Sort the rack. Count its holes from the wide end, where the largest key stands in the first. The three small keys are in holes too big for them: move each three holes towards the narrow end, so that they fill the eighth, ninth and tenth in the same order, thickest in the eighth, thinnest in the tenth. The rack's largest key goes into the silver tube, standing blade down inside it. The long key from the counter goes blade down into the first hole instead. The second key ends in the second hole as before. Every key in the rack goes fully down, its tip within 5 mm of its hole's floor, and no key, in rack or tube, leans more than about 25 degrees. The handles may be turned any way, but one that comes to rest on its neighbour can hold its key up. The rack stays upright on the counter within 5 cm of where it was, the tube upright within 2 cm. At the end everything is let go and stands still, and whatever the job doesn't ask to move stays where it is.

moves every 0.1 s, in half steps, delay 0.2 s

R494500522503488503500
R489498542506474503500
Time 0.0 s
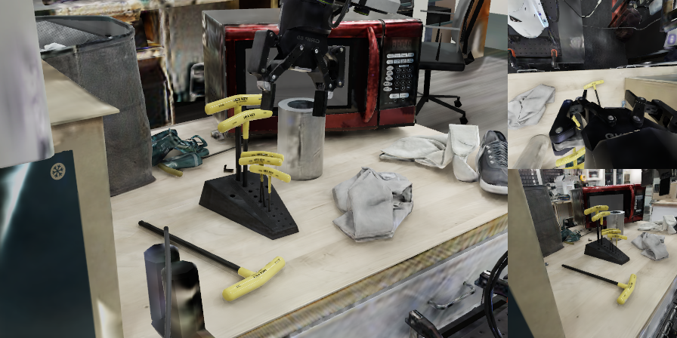C524 R512569450489594468418473450088e621488409

R480498579510454504500
R470494608514440505500
R462494628514430505500
R460494634514426505500
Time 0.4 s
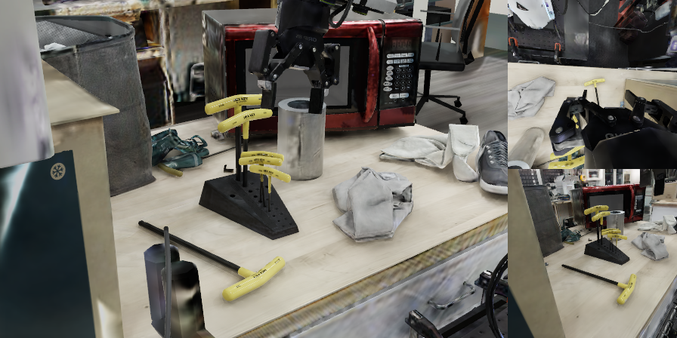C524 R511570456491595471428473436088e618488413

R460494634514424502500
R460492634514422502500
R460490634516422503500
R460488634516422503500
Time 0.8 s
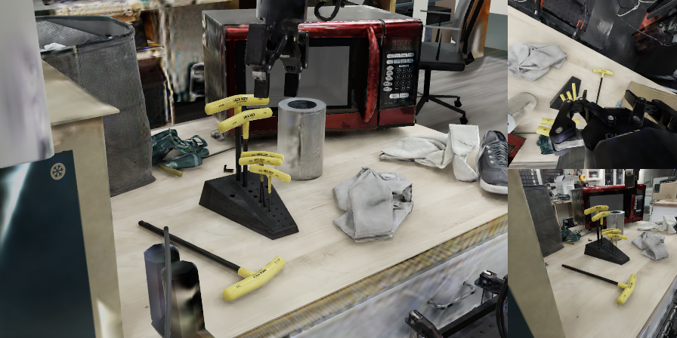C524 R506570474496597477457478413088e608487423

R463486634516422503500
R464486635516422503500
R464486635517422502500
R464488635517422502500
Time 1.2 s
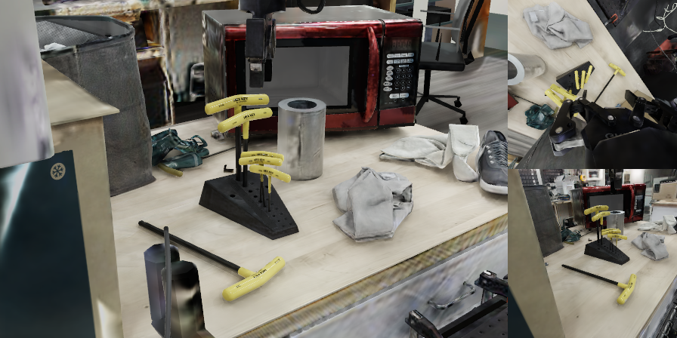C524 R500569492500599486493486401088e598489432

R464488635517424502500
R463488634516424503500
R466488618513436504500
R470488599511446502500
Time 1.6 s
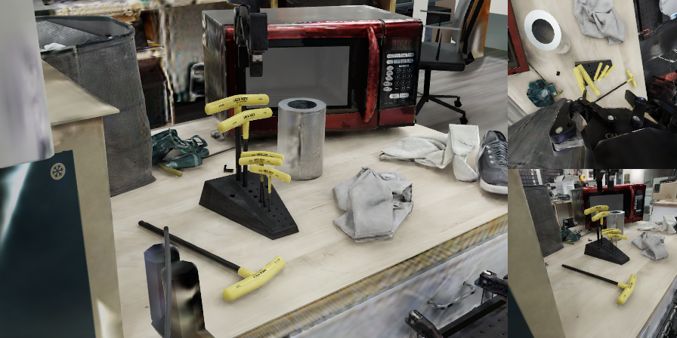C524 R496569510501600494530494405088e591492440

R478490569509464502500
R484490545507478501500
R490490526506488500500
R494490519504492498500
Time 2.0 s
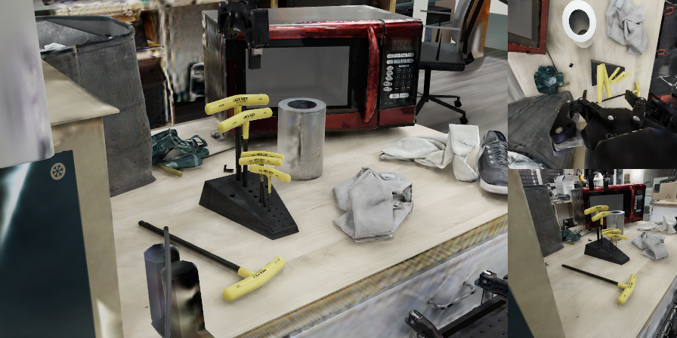C524 R493569520500600498549498413088e586495445

R497490516503494500500
R496490513
R498492511
R500496508
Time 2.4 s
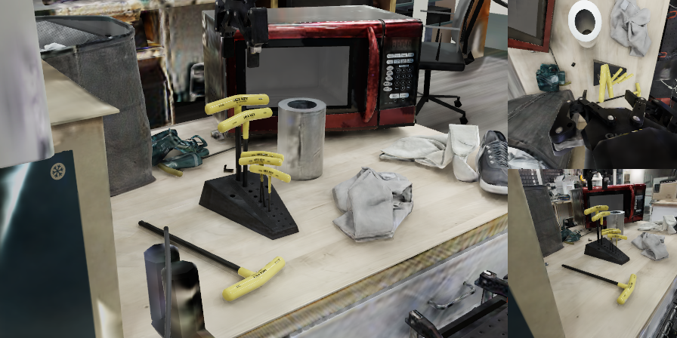C524 R492568522500600499551499414088e585495446

R502498504
hold
hold
hold
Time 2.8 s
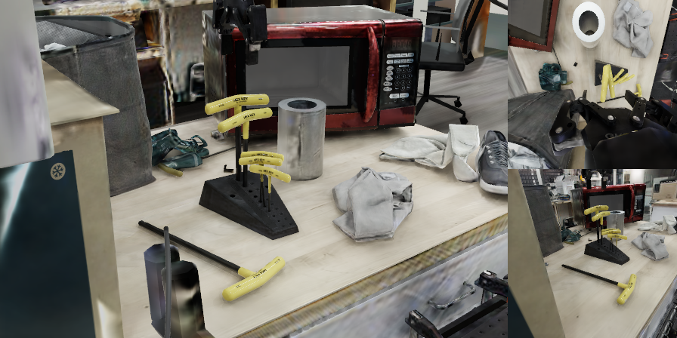C524 R492568523500600500552500415088e585496447

hold
hold
hold
R498528490501504499465
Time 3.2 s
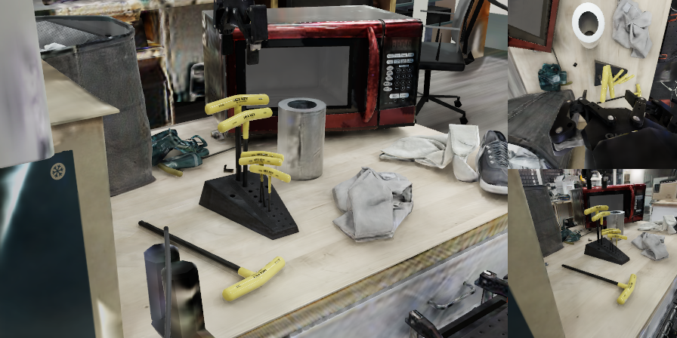C524 R492568523500600499552499415088e585496447

R495552482501506499465
R495554482501506499468
R492562482503508500462
R492558485504508501472
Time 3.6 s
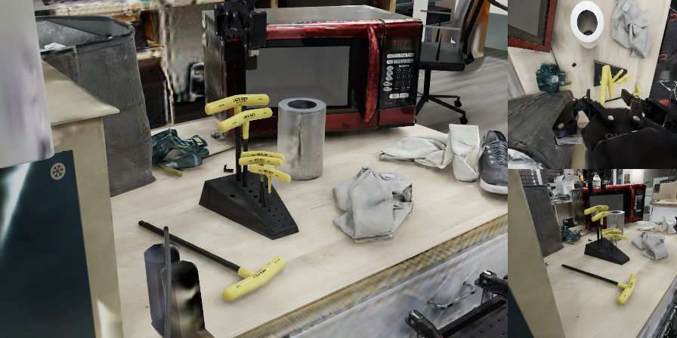C524 R492571522501600498552498415065e584496447

R494554486504508501481
R495544487504506501491
R497538489504506501500
R497532492506506503500
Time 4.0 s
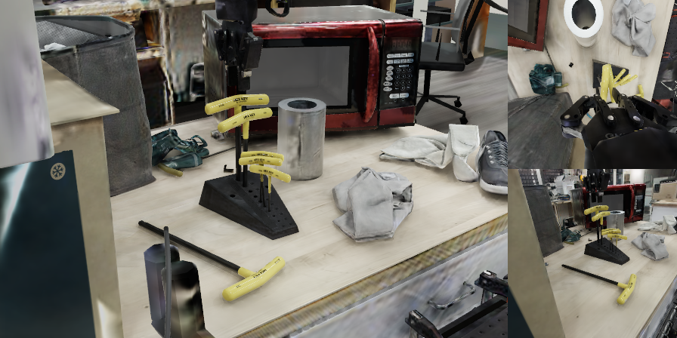C524 R492579520502600498551497414036e584496448

R497530492506506503500
R495528493504506504500
R497528492503506503500
R497528492503506503500
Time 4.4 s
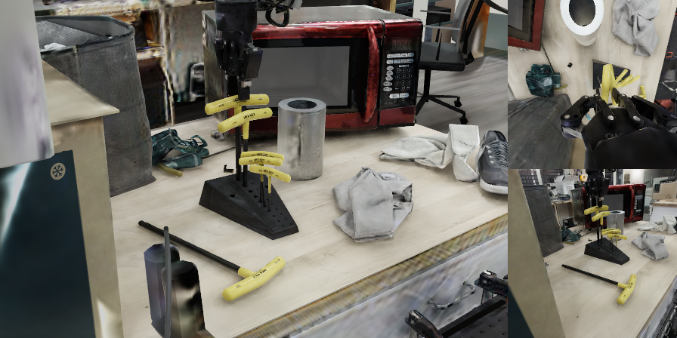C524 R492582520502600498551498414036e583497448

R495526493503506503500
R495520493503506503500
R495514493503506503500
R495508493503506503500
